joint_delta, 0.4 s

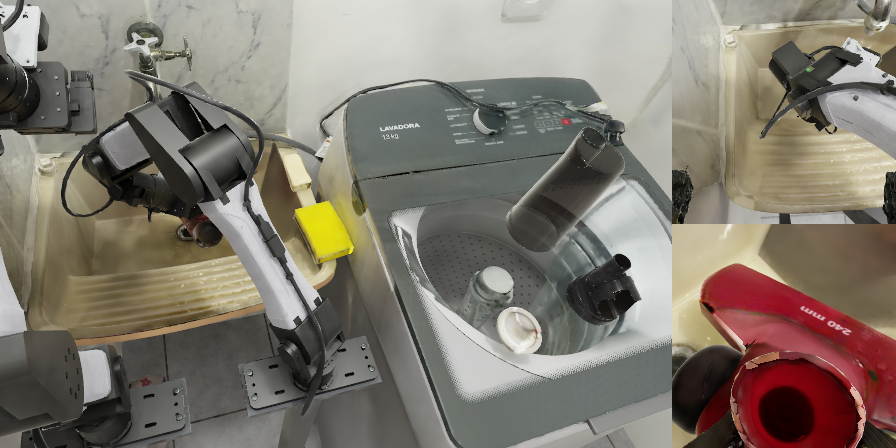R joints 33 134 90 -51 43 72, 396 -23 183, 30 -62 -72, -66 -69 31, 33. L joints 3 67 94 -81 5 5, 249 144 530, 58 -5 -81, -8 -100 0, 94. Camera -249 1 921, 57 -29 -77, -29 -95 14

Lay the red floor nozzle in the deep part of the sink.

R498500500500526501467
